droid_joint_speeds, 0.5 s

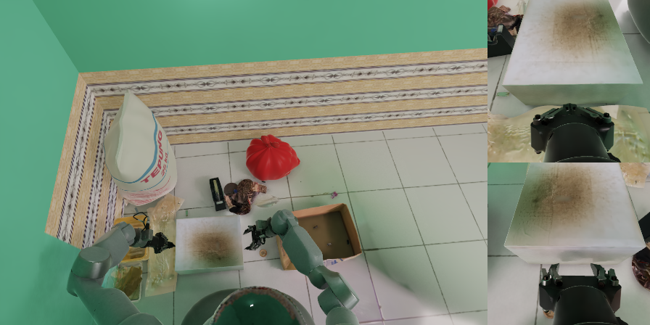R joints -31 80 -13 50 -28 -4 -62, 431 25 49, -8 52 -85, 99 13 -1, 68. L joints 10 -42 84 -42 -42 -30 40, 396 354 49, 6 -54 -84, -99 -11 0, 0. Camera 69 21 1528, 47 1 -88, 4 -100 0

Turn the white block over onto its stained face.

[0.01, 0.04, -0.08, 0.11, 0.04, -0.15, 0.01, 0.30, -0.09, 0.03, 0.01, -0.23, 0.04, 0.20, -0.07, 1.00]
